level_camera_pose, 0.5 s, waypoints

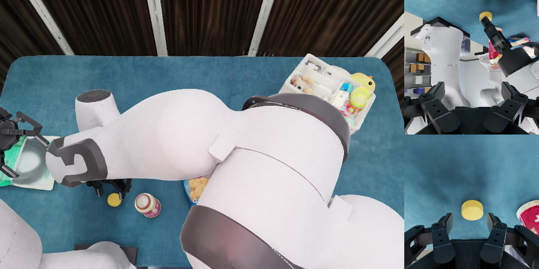R -240 810 120, -8 87 -49, 99 0 -14, 53. L -385 642 171, 74 34 -58, 62 1 79, 85. Camera 854, 2 94 35, 100 -3 0
R440702280492587451599500486053 L404661293574534442562501579085

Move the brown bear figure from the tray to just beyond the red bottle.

R451668297488592461589492454063 L404660293574534442561501579085
